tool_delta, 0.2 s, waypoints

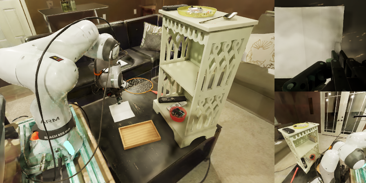R -162 852 1041, 1 100 1, -39 -1 92, 9. Camera 908, -1 58 81, 100 1 0

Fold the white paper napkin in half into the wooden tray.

R508452443501502501491
